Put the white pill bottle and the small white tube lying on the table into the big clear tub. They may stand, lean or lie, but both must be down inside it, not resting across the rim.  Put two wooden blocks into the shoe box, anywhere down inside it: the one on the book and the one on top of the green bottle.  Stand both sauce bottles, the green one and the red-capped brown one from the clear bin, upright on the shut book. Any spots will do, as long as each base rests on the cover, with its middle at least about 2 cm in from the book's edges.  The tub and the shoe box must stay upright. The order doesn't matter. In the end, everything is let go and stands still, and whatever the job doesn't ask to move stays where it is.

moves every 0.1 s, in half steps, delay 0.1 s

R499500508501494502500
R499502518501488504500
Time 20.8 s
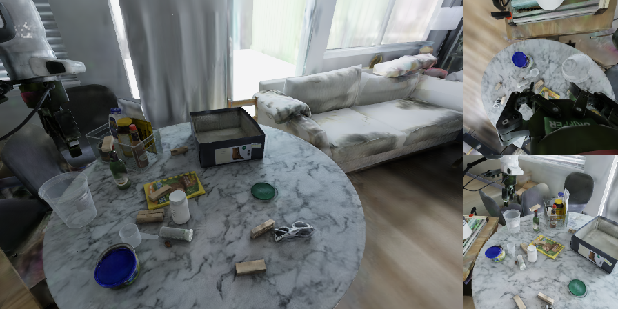C534 R403575363511597479422521559088e342469277

R498504534502480506500
R496504548504472509500
R496504564504464512492
R494504575507458515492
R494504585508454517490
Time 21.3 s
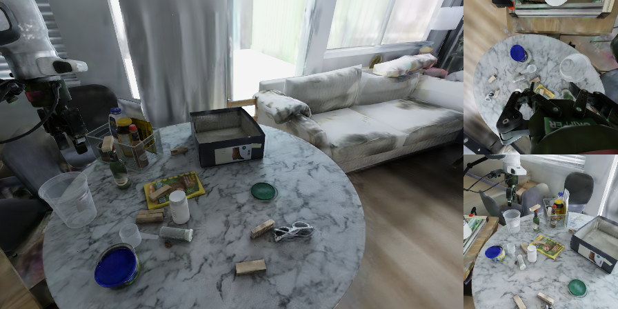C534 R402576368511598482414519547083e344468280

R495506589508450517500
R496506594508448517493
R494508595508446517500
R496508596508446517491
R496508596509446516500
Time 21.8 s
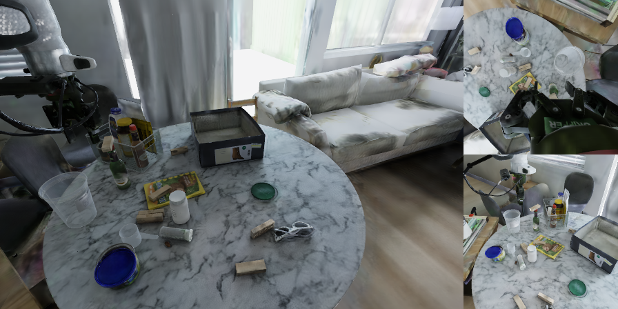C534 R401577382508599489402510519072e351467287

R496506594508448514492
R498506587508452511500
R498504570507462510500
R500502560506468508500
R499502551506472508500
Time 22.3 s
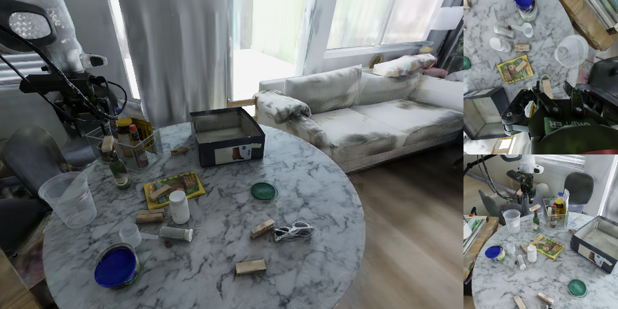C534 R400579396504600495401503490063e356467296

R499500548508476507500
R499498538506482505500
R499498536506484505500
R500498533505486504500
R500498533505486504500
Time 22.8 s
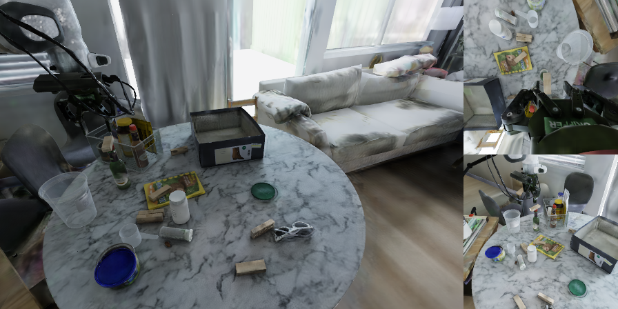C534 R400580401502600497403501477063e358468300

R500498530505488504500
R499498528505488504495
R501498527505488504495
R500498523505492504500
R500498520504494505500
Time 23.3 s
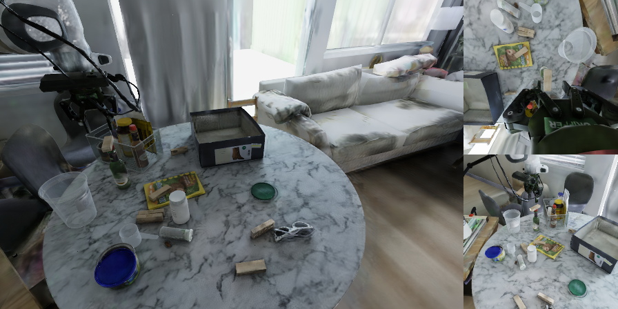C534 R400580404501600498404501471058e359468301

R501496517502496503500
R501496514
R500496513
R500496510
R500496510
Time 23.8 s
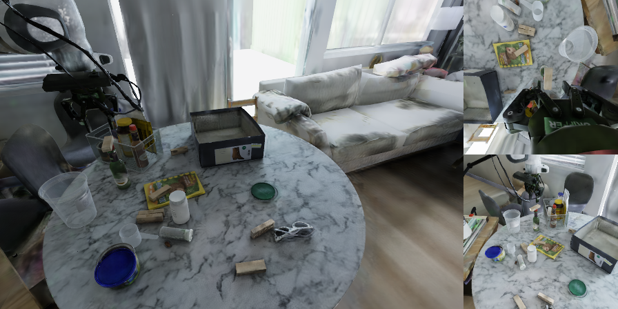C534 R400580405501600499405500470058e360468302

R500498507
hold
hold
hold
hold
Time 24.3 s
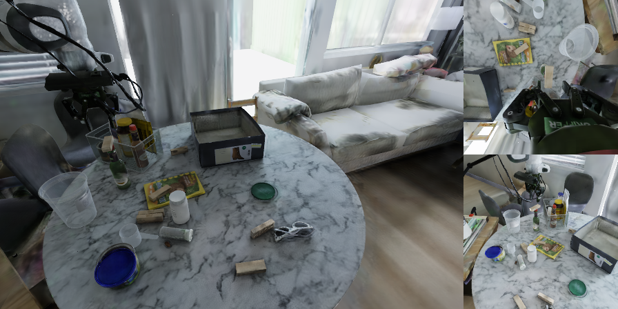C534 R400580407500600500405500469058e360469303

hold
R500512500
R500526500
R501542502
R501550502
R500552500
R499538496
R499530496
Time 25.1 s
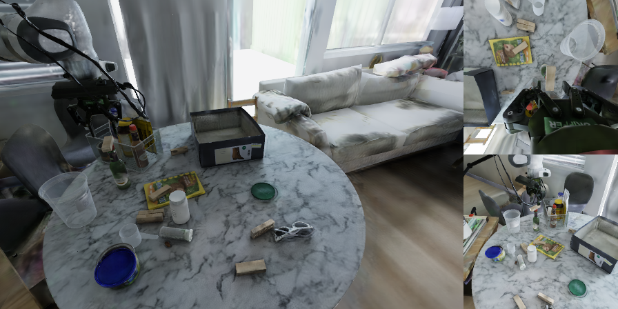C534 R400586408499600499405499469058e362469306

R500524493
R500522493
R500524493
R500520493
R500522493
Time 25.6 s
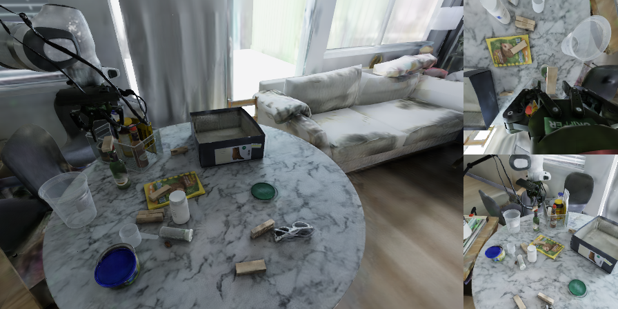C534 R400590408499600499405499469058e363470309

R500522493
R500518493
R500512493
R500508493
R500504493
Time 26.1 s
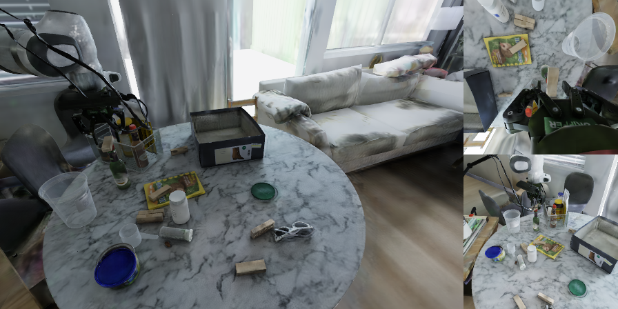C534 R400593408499600499405498469058e364470310

R500504490503500498460
R500504490503500498460
R500502490500500497460
R500498490500500497460
R501494494500500497465
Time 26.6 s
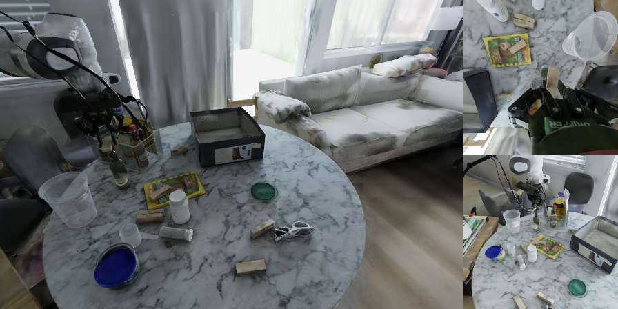C534 R400594408499600500405499469030e364470310

R501494494500500497475
R501494494500500497476
R502496496499500498476
hold
hold
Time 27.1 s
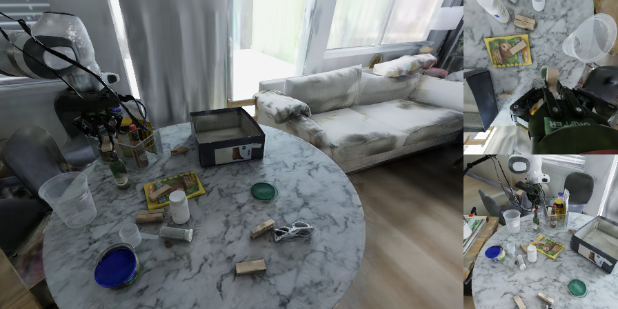C534 R400593407500600500405500468025e363470309

hold
hold
hold
hold
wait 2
R500482500500502500490
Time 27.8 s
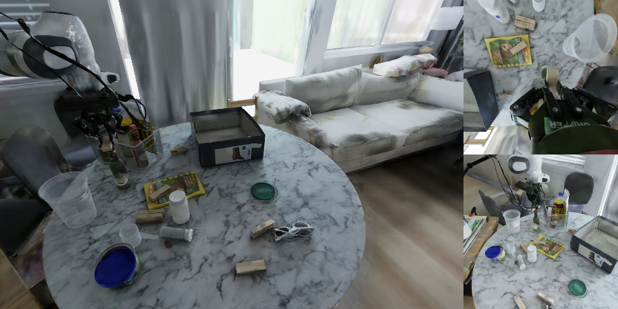C534 R400593407500600500405500469025e363470308

R500464500
R509448506502506499490
R516436511503508498490
R533446520505512496490
R551464527505514496490
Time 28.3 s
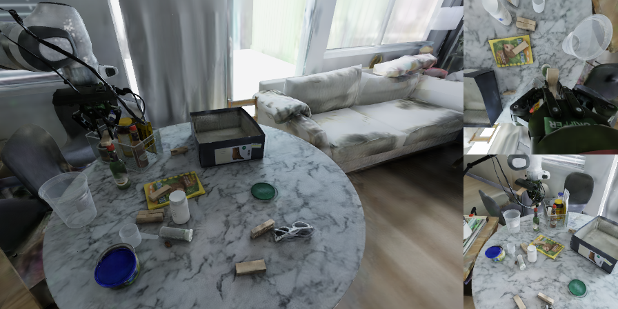C534 R401587408501600502404502472025e362469307

R568488536505514496490
R582506545504514499490
R574514547504512499490
R580524555504512499490
R583526563506514498490
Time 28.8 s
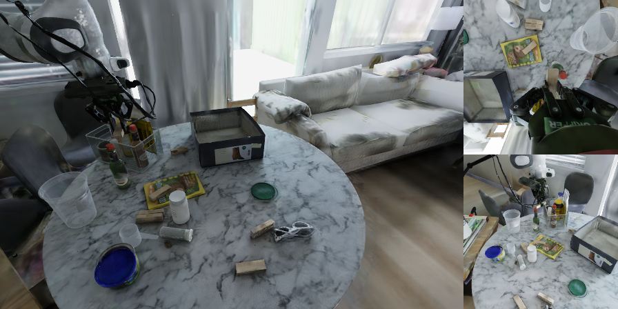C534 R411584412504600505402505480025e365470309

R591528569508514497490
R573522560508510497490
R576524560508510497490
R580524562508512497490
R589524568508514497490
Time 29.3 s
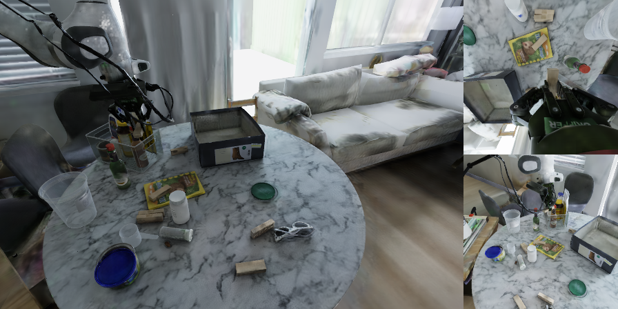C534 R424588420506600508401506488025e371474317

R578522559508512497490
R582524561508512497490
R586526563508512497490
R592526568509514496490
R580524559508510497490
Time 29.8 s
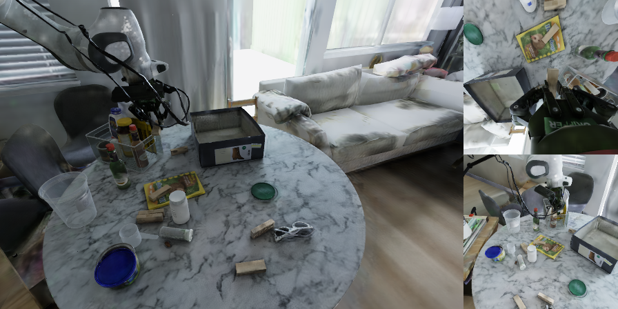C534 R436590428508599511400508496025e377479325

R582526561508510497490
R584528564509512498490
R592528568510514497490
R579526561509512498490
R580528562509512498490
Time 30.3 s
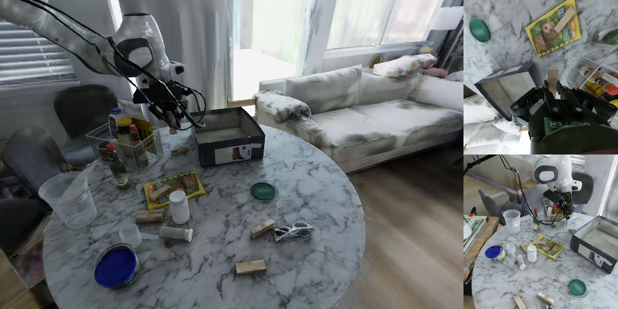C534 R450593435511598514401510504025e383486332

R583528565510512500490
R591528569512514499490
R577526562510512500490
R579528563510512500490
R580528565511512502490
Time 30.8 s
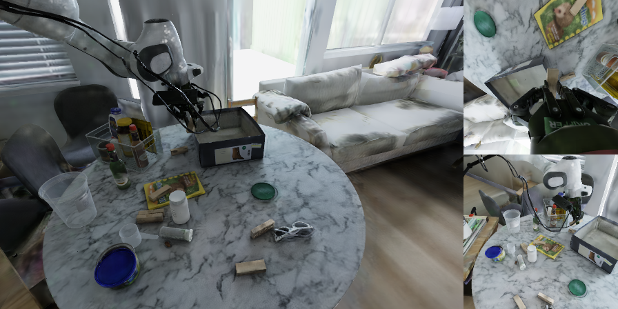C534 R463596443514597517402512512025e390495338

R586530570511514502490
R568526556508510501490
R566528553507510502490
R559526551507508502490
R558524549505508504490
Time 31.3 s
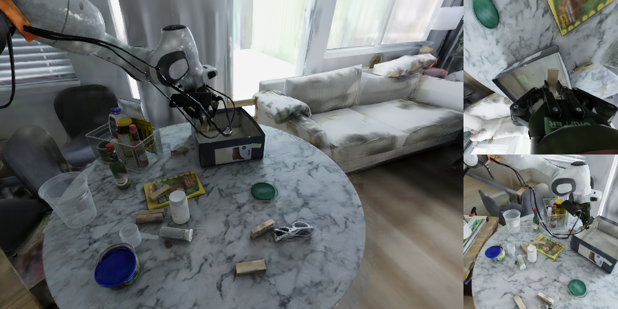C534 R476599451517596522403513520025e396505344

R547522542505506504490
R542522538505506504490
R535520533505506504490
R530518530504504505490
R526516528504504505490
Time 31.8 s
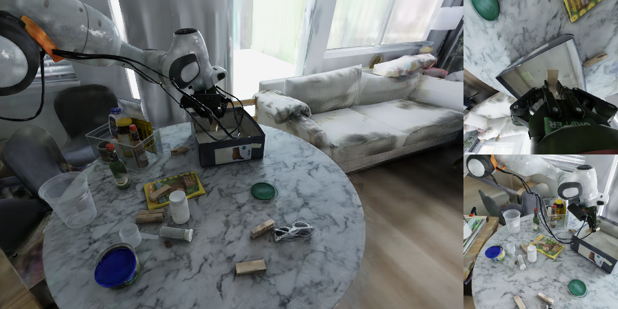C534 R483601456518595523404512525025e400515347

R522516526
R516514521
R513516520
R513516520502502503490
R513516520
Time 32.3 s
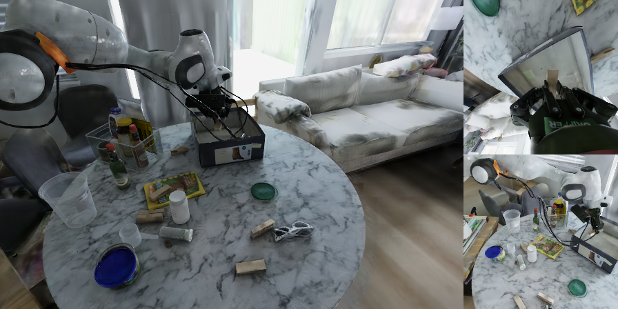C534 R487602458519595524404512527025e402521349

R511514517
R505514514
R503512510
R499512508
R498512507
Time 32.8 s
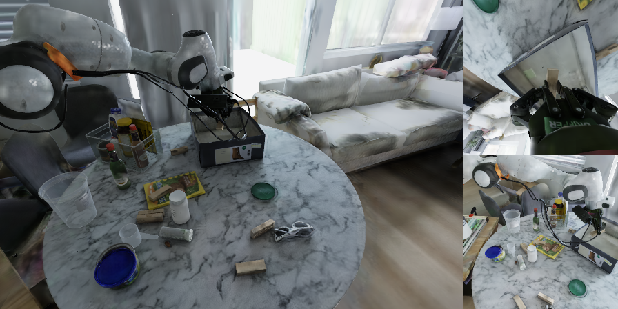C534 R489602460519595525405512528025e403525350

R496512505
R498510504
R498508504
R498504504
hold
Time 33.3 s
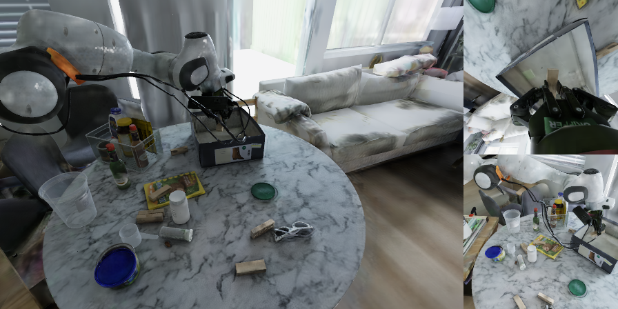C534 R489604460517595525405510529025e403527350

hold
hold
hold
hold
hold
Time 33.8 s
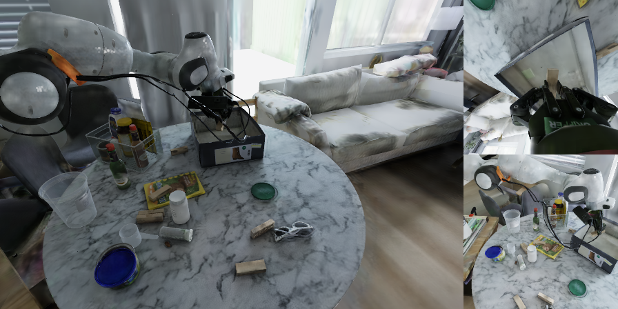C534 R489603461518595525404510527025e403528351

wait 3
R500514497
R500530497
R500554497
R500572497
R503588500
R505590504
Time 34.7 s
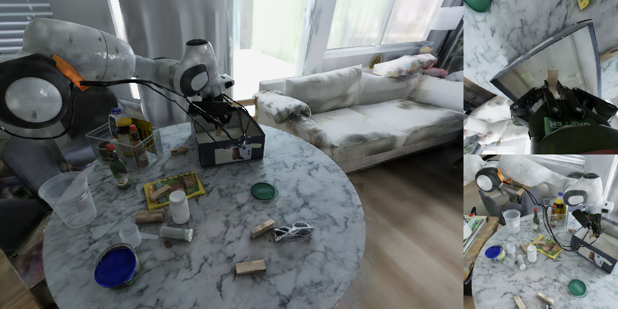C534 R488610460516596523404510527025e404530351

R506574505505500496490
R508562507505500496490
R507550510505500496490
R508542511508500497490
R510532513508500497490
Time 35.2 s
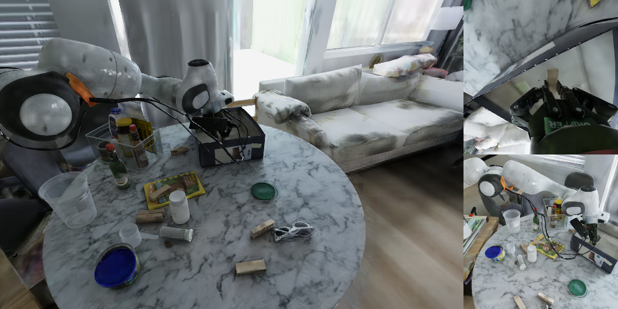C534 R487624459516596522404510527025e404536352

R510528513508500497490
R510524513508500497490
R511522514508500497490
R511520514508500497490
R511518514508500497490
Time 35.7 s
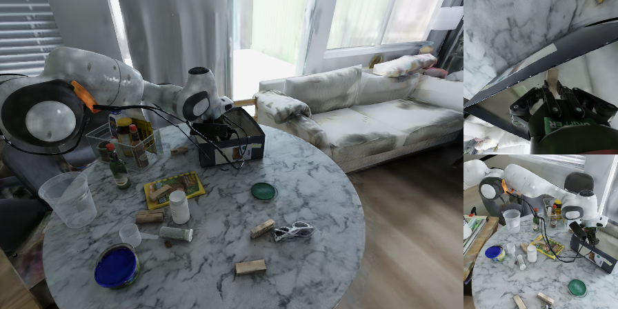C534 R487630459516596522404510527025e405539352

R511518514508500497490
R510518513506500498490
R510514513506500498490
R510508513506500498490
R510504513506500498490
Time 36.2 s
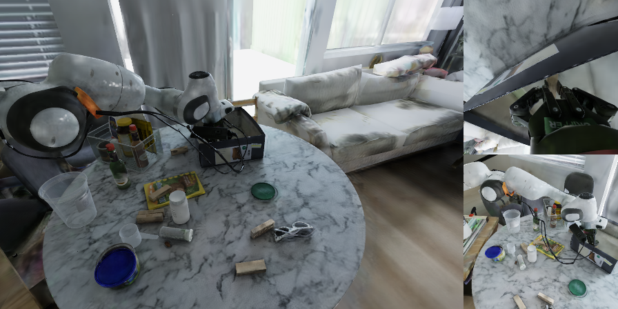C534 R487633459516596523404510527025e405542353

R508502511506500498514
R507500510506500498514
R507500510506500498514
R507500510506500498506
R505502506
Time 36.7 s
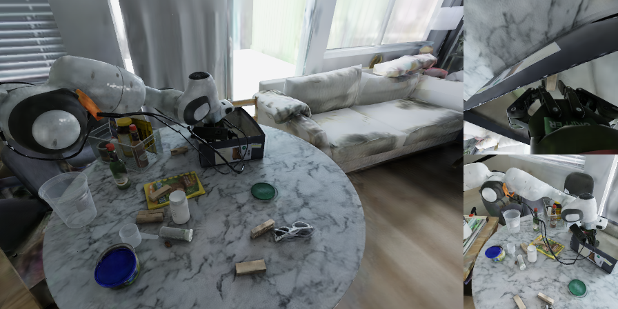C534 R488633460517596524404510527039e405543353

R502502503
hold
hold
hold
hold
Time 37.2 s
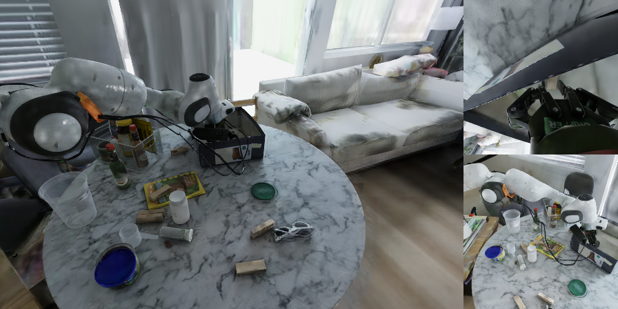C534 R489633461517595526404510528039e405544352

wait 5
R499482498
R496466501
R496436501
R494412499
R490388493495502504500
R485374484493506508500
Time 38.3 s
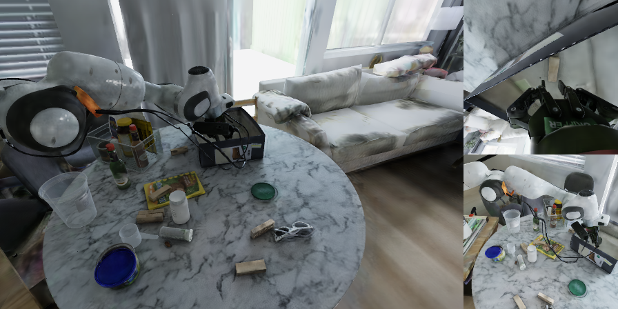C534 R490625463519594528404511527039e405540352

R474376469490510513500
R466384458488516514500
R454410440487520515505
R443434425485522517505
R431464409485522517506
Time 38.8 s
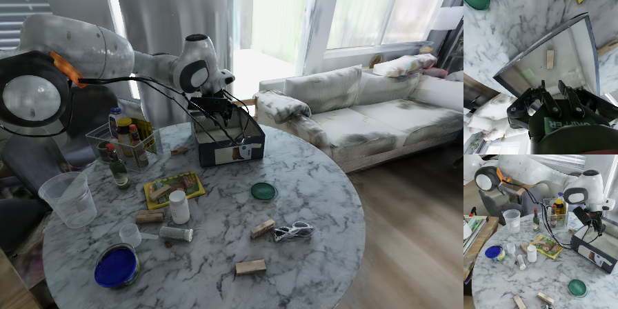C534 R488603461517595526405508531042e403527350

R423484395485522517500
R428494402485520514500
R426502400488518511500
R426508400492518509500
R424514397490520507500
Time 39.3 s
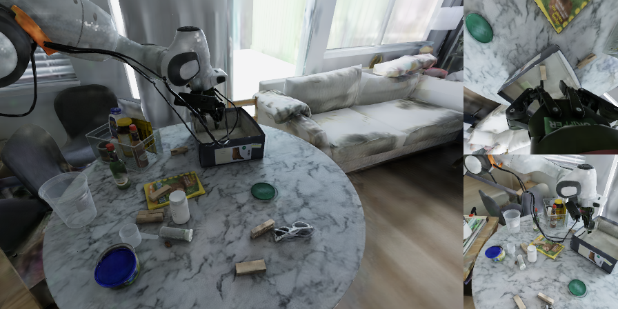C534 R478601449511598518408503538046e399510345

R439508416494518505500
R439506413494518505500
R439504410494518505500
R436508403494518505500
R448504419495516504500
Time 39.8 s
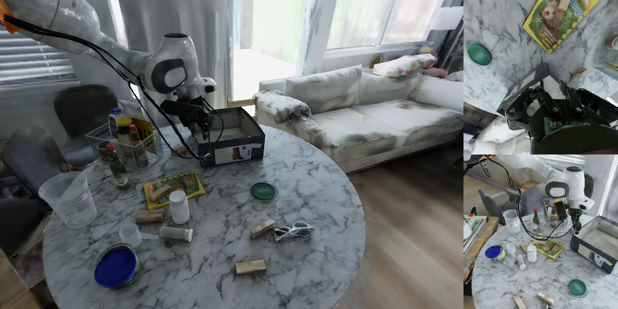C534 R468606436508599514410501543046e394498339

R445502418495518504506
R443504415495520504506
R436506410494520505500
R447502424495518504500
R449502423495518504500
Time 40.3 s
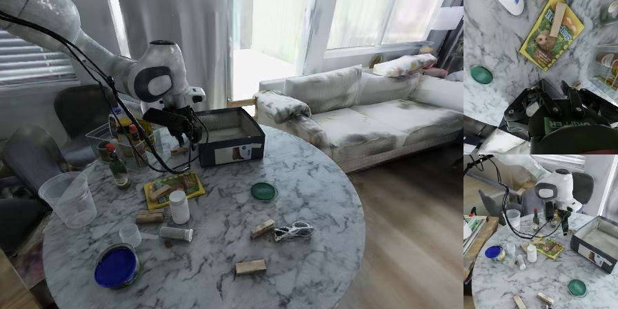C534 R458609423505599510413500548052e390490334

R447502420495520504500
R442504414495520504500
R453500428497518502500
R451500426497518502500
R449502423497520502500
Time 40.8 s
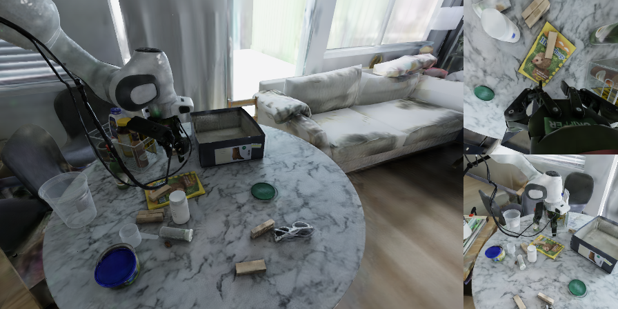C534 R449612412503600506415499553052e385484328

R450502425497520502500
R450506428496520501505
R456508436496518501505
R463508445496518501500
R477502460497514500500
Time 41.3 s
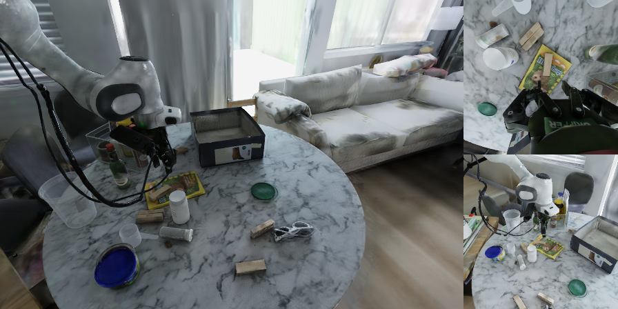C534 R440616400501600503419499559057e382480324

R488504471497514500500
R494506479499514498500
R497510482499514498500
R498510484499512498500
R500512487497512500500
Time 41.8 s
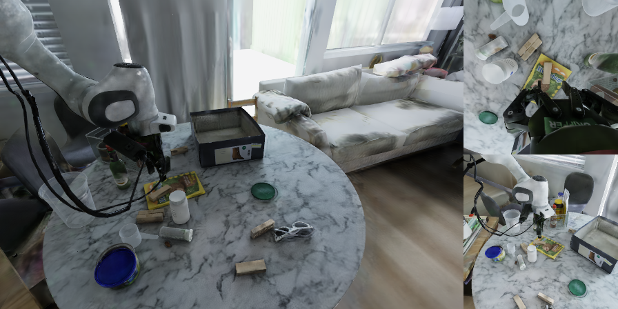C534 R437619396500600501421499561057e381480323

R503506490499512498500
R506510495499512498500
R506514498499512498500
R506516498499512498500
R507512500499510498500
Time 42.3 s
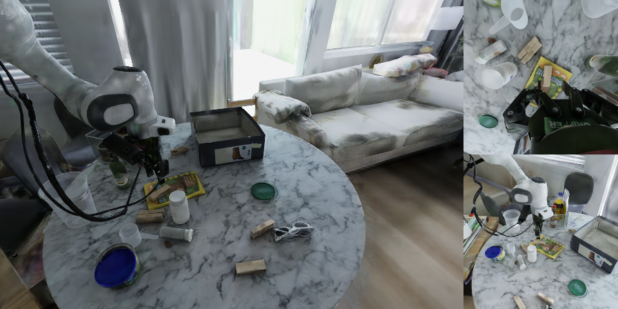C534 R436621395499600500422499562057e381480323

R509508498499510498500
R510504500499510498500
R510502500499510498500
R508500501499510498500
R508500501499510498500
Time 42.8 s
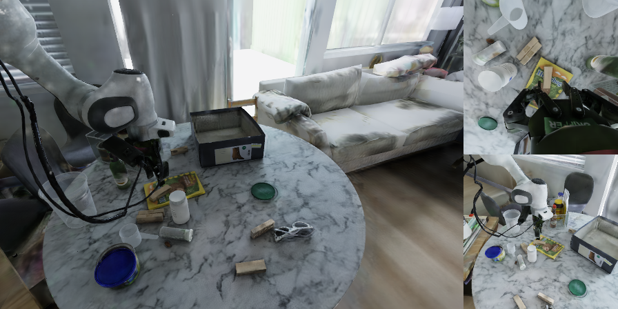C534 R436622394499600500422499563057e381480324

R508500501499508498500
R507500502
R505502504
R504502505
R504500505
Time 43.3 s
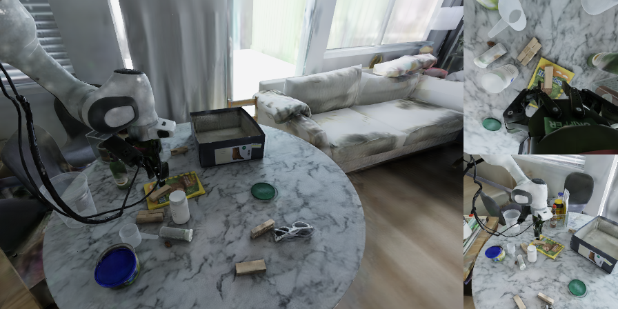C534 R437622394500600499425500566057e381480325

R502500503
hold
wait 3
R499512498
R500526497500498500500
R500540497
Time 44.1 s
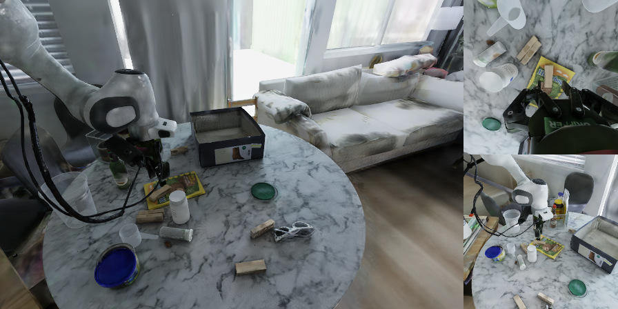C534 R437623395500600499425500566057e381481325

R500546497500496500500
R502546499
R501532502
R502526503
R502520503
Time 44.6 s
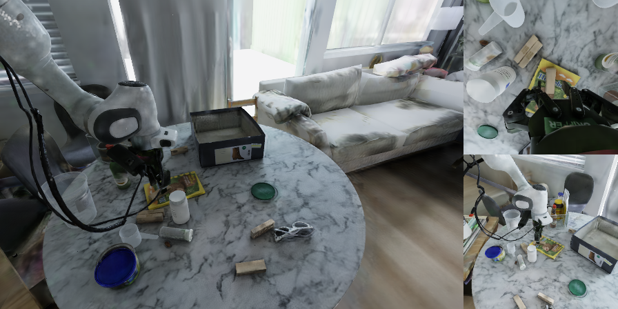C534 R437630394500600498425501566057e384484329

R501518504
R501520504
R501516504
R501516504503496500500
R501516504503496500500
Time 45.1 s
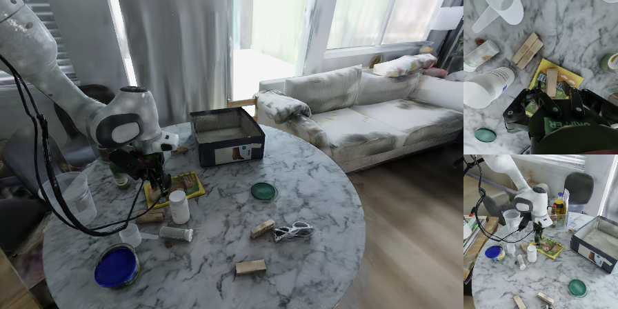C534 R437633394500600498425501566057e385486331

R501512504503496500500
R500508503503496500500
R498504504504496502500
R498500504504496502500
R498500504504496502460
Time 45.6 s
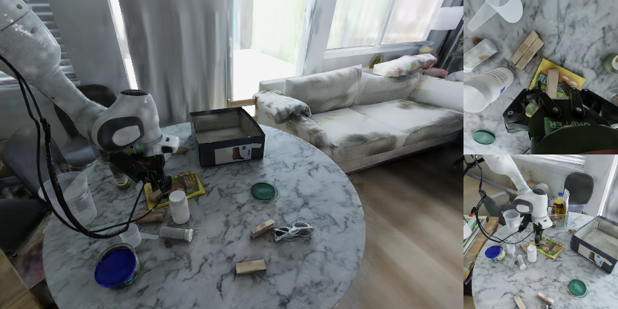C534 R437635394500600498425501566057e386487332

R498500504504496502460
R500500503504496502460
R500500500503498500460
R499500498501500502467
R498500497501500502475
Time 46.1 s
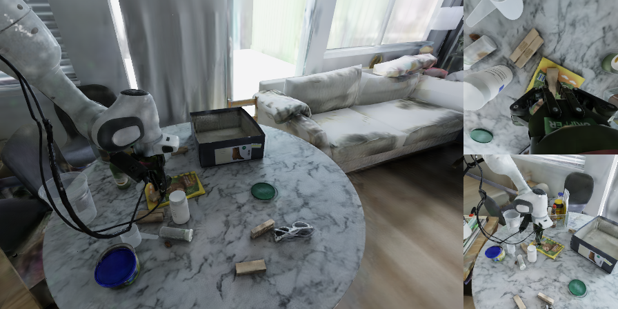C534 R437635394500600500423500564025e386487331

R498500497500500500476
R498500497500500500476
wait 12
R499484498
R500470500
R501446502502504499490
R501424502503506498490
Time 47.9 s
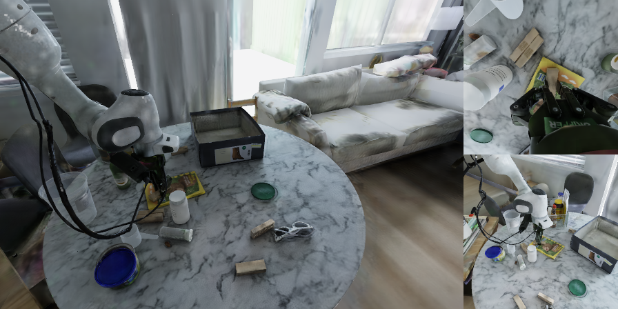C534 R438634395500600500423500564025e386486330

R503398508505510496490
R504380509505516496490
R513370523506520498490
R521368534506522498490
R530388550506522498490
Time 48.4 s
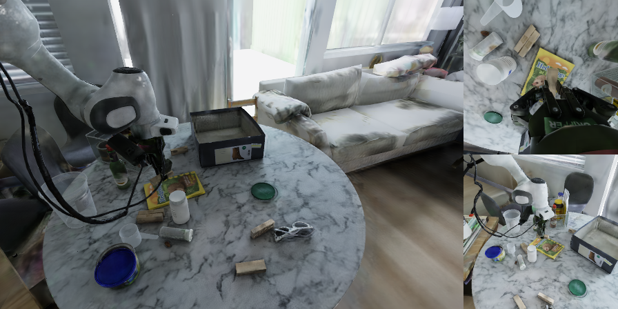C534 R440619399504600507427498568025e382480325

R537410562506522498490
R541432567503520498490
R544452574502518499490
R547466582502518499490
R554478590502518499490
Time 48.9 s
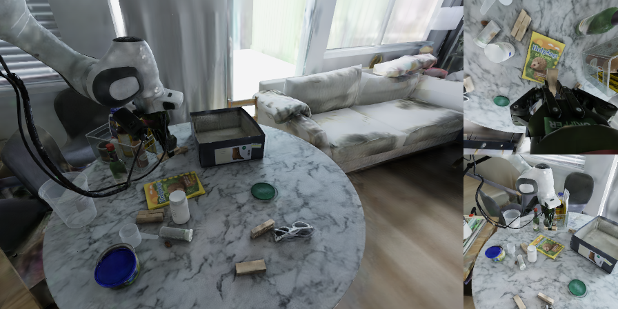C534 R447603410508599513433496575025e380479322

R542490571500514500490
R544494574498514501490
R547494578498514501490
R555488589501516502490
R544490574500514500490
